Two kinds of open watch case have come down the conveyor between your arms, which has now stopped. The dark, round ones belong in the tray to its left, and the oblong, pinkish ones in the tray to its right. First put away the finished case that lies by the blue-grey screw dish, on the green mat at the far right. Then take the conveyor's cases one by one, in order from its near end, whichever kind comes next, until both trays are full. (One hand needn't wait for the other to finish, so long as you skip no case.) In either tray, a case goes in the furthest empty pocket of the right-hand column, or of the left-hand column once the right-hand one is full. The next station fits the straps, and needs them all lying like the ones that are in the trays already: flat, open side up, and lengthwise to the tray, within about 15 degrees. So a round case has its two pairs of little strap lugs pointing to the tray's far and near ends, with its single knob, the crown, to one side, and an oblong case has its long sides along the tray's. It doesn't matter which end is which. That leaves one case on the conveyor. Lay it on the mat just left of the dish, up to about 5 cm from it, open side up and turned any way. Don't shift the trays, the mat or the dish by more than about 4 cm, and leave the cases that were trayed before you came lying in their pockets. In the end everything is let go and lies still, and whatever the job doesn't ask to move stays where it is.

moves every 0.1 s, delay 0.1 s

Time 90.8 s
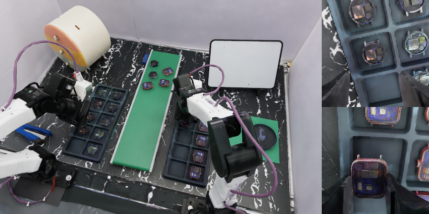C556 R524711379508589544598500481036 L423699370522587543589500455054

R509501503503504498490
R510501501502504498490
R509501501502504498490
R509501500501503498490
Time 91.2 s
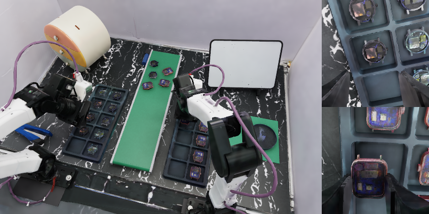C556 R524711380509588546598501479036 L423700370522588543589500455054

R506499501
R503498501
hold
hold
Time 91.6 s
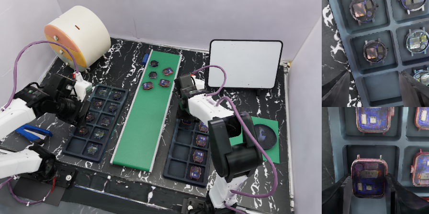C556 R526712380511588546597499477036 L423700370521588543589500455054

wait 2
R500504500
R501510500
R502515500
R502518501500501500490
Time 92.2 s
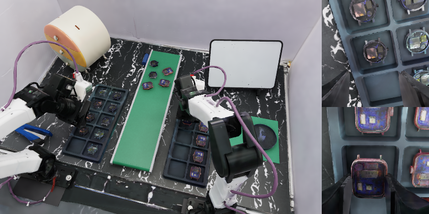C556 R526712380511588547597500477036 L423700370521588543589500455054

R501516502
R500515502
R500513502
R500512501
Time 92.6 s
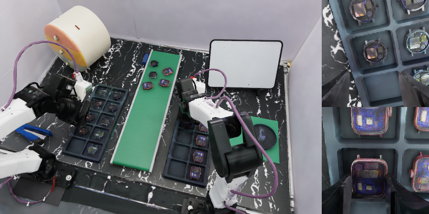C556 R527714380511587548597500476036 L423700370521588543589500455054

R500511500
R500512499497500499490
R501512498497500499490
R501511498497500499490
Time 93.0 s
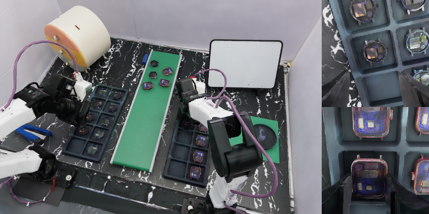C556 R527715381511586549597501476036 L423699370521588543589500455054

R500507499
hold
hold
R499498501
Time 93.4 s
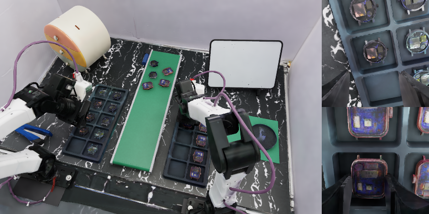C556 R527718380512588546597499476036 L423699370521588543589500455054

R499498501
R499498501
R499498501
R499498501
R499498501
R499498501
R499498501
R499498501
R499498501
R499498501
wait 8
R501500499500500500514
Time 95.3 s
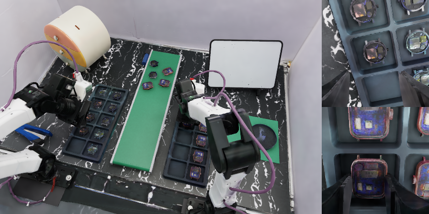C556 R527717380512588547597499476036 L423699370522587543589500455054

R501500499500500500509
R500500499500500500507
hold
hold
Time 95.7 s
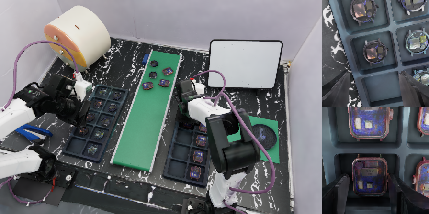C556 R527717380512588547597499476044 L423699370522587543589500455054

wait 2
R499479503502500501500
R498458506504500501500
R490443514505497501500
R482435520506494501500
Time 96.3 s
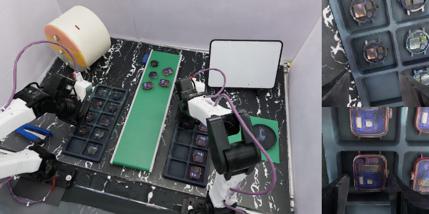C556 R527715380512588546597499476044 L423699370522587543589500455054

R470447528504490500506
R461463530502486498506
R450483539500481496512
R444500545500479495508
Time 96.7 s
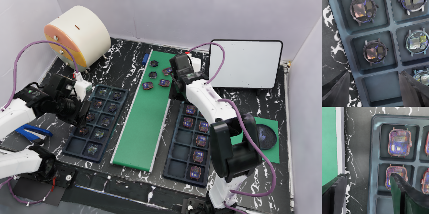C556 R518691394506581559598505483050 L423699370522587543589500455054

R442516550499478495512
R441524552500477496507
R443529550501477497505
R445533548502477498500
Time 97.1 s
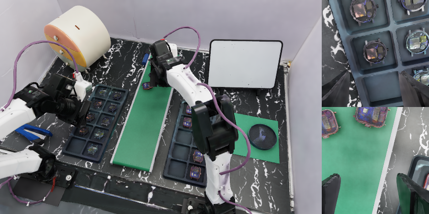C556 R501693410499579561600502500063 L423699370522587543589500455054

R453534539501480498500
R459531533501482499500
R472521520501487500500
R482512510501490501500
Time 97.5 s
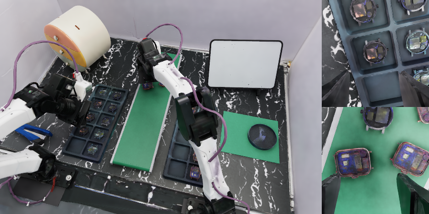C556 R489702422491579561599499515063 L423699370522587543589500455054

R489506503501493501500
R490503503501494502500
R490503503501494502500
R491504503501495502500
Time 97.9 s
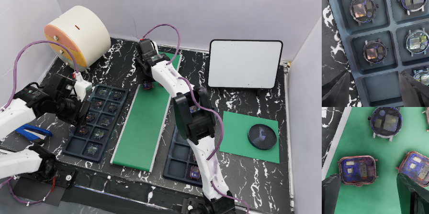C556 R487703423490579561598499519063 L423699370522587543589500455054

R492504502501496501500
R494504502
R496506500
R498506499
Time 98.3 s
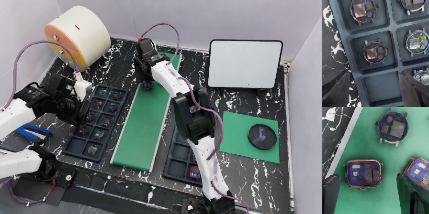C556 R485703424486578562598500522063 L423699370522587543589500455054

R500505499
R501503499
hold
hold
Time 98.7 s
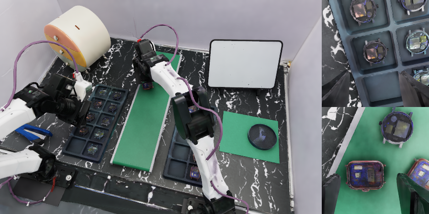C556 R485704424486578561597500523063 L423699370522587543589500455054

hold
R499501498499500500500
R497503496
R497506496
R497510496
R499515497
R501520497
R502518498
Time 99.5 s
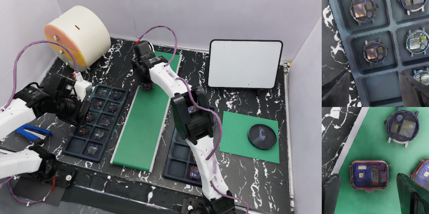C556 R484705424485578561597500524063 L423699370522587543589500455054

R501515499
R501510500
R501506500
R501506499
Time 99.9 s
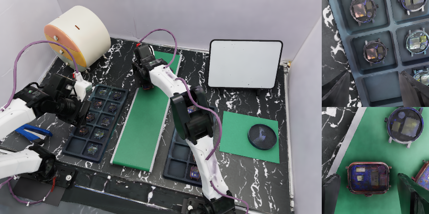C556 R484709423485578561597500524063 L423699370522587543589500455054

R501506498
R502506498
R502505498
R501503499
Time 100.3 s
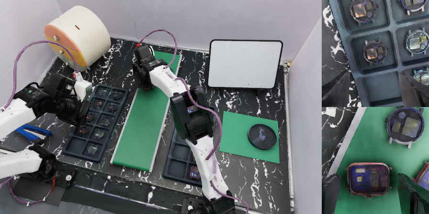C556 R484709423485578560597500524063 L423699370522587543589500455054

hold
hold
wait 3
R501500500500500500460
R501500500500500500460
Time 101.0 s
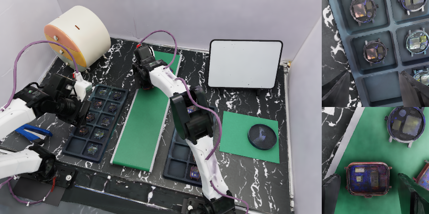C556 R484710423486579560597500524063 L423699370522587543589500455054

R501500500500500500470
R501500500500500500480
R501500500500500500480
R501499500500500500480
R500479502503500501490
R498458503505499502490
R505449491505493502490
R512441480505488501490
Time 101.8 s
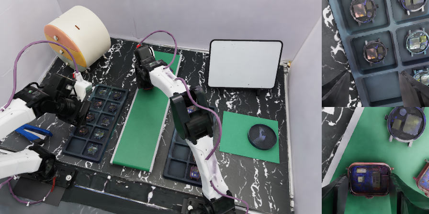C556 R484710423486579560597500523044 L423699370522587543589500455054

R523440459505476501490
R532440445506467502490
R543450434506459502490
R546459431508453503490
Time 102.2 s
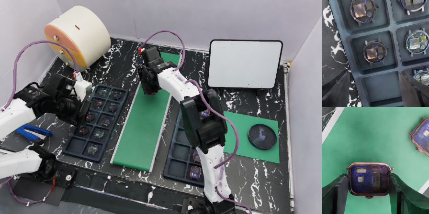C556 R489703411478581555593500538044 L423699370522587543589500455054

R544471427508448503490
R540479422508444503490
R536484423507445502490
R533487422505446502490
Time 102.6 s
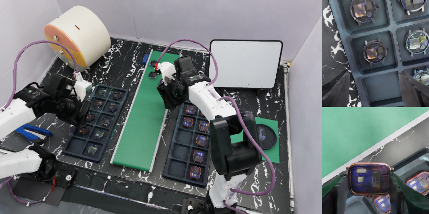C556 R509696386456580541568500573044 L423699370522587543589500455054

R525492431504454502490
R519498439502460503490
R508511455500471504490
R500520470499481505490
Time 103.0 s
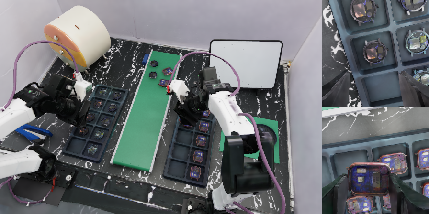C556 R520696369444580524536497593044 L423699370522587543589500455054

R494529481499488505490
R493533489499493505490
R494529495499495505490
R493524498500496505490
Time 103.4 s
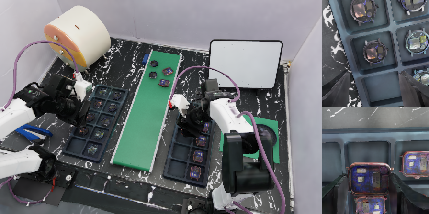C556 R521706362443580515527501596044 L423699370522587543589500455054

R493511500501496505490
R493502500502497506490
R493496500501497506490
R493495498500497505490
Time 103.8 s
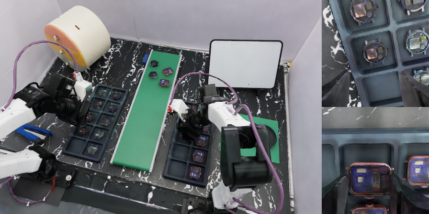C556 R521712363443581515526501597044 L423699370522587543589500455054

R493496496499497505490
R494496496499497505490
R494496496499497505490
R496497496499498503490
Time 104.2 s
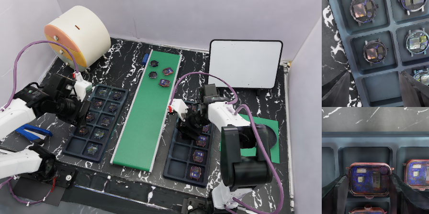C556 R520711363440579515524500597044 L423699370522587543589500455054

R498498497
R500499498
hold
hold
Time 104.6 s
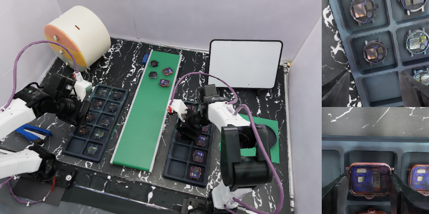C556 R519711362438578513523502597044 L423699370522587543589500455054

R502499501
R502499502
R501499502
R501499502
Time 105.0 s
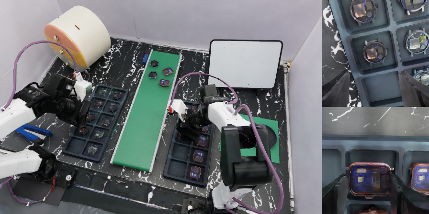C556 R519711362438578513523502597044 L423699370522587543589500455054

R500499502
R500499502
R500499502
R500499502
R500499502
R500499502
R500499502
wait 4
R503502501
R505505502500501500490
R505504502
R505504501
R504504500
R503504500
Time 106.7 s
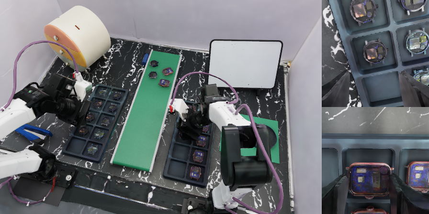C556 R520711363438578514524502597044 L423699370522587544589500455054

R502504500
R502504500
R502509499
R502514499
R501515498
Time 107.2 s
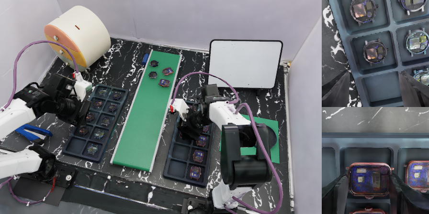C556 R520711363438578514524501597044 L423699370522587544589500455054

R500515496
R500511494
R500507495
R500506494
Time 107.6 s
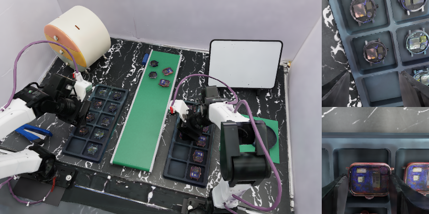C556 R521714364438577515524501597044 L423699370522587544589500455054

R500506494
R500506493
R500506493
R500505493
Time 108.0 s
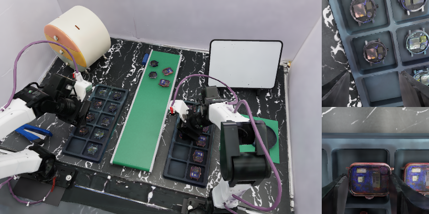C556 R521714364438577515524500597044 L423699370522587544589500455054

R500503496
R500502496
R500502496
R499496495
R498490494500500500490
R498491494
R498491494
R498494496
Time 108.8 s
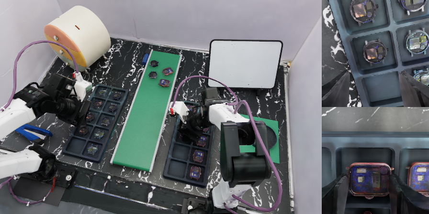C556 R521715363438577514524501597044 L423699370522587544589500455054

R498496498500500500490
R498496499
R498495500
R498495501
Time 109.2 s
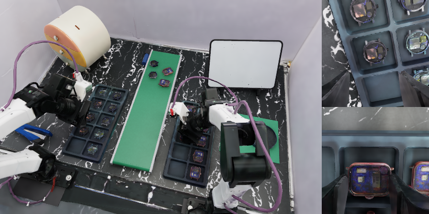C556 R521715362438578513524502597044 L423699370522587544589500455054

R498495501
R498495500
R498495501
R498495501
R498495501
R499495501
R500495501
R500495501
R500497501
R500498501
hold
